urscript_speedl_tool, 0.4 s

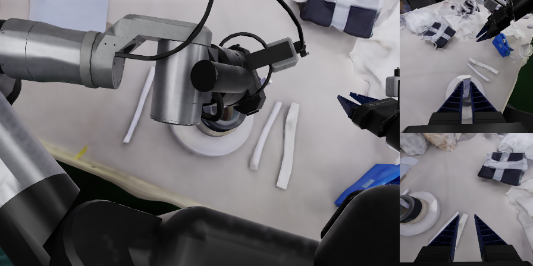R 576 626 208, -18 72 67, 97 0 26, 38. L 290 548 192, 76 61 22, 31 -5 -95, 18. Camera 849, 28 95 15, 96 -29 0

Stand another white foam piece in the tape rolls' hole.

speedl(in_tool([0.000, 0.000, 0.000, 0.00, 0.00, 0.00]), a=5) # right
rq_move(159) # right
speedl(in_tool([0.014, 0.016, 0.025, -0.03, 0.11, 0.07]), a=5) # left
rq_move(249) # left
